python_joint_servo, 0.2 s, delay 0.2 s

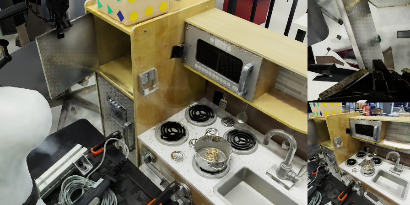R joints 56 -2 -7 -135 14 144 -139, 341 432 476, 2 26 -97, -4 -96 -26, 0. Camera -3 -491 958, 48 61 -63, 79 -62 0
arm.servo_j([0.983, -0.037, -0.121, -2.353, 0.253, 2.509, -2.429])
arm.gripper.move(0.000)

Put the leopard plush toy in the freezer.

arm.servo_j([0.827, -0.116, -0.097, -2.644, -0.245, 2.866, -1.590])
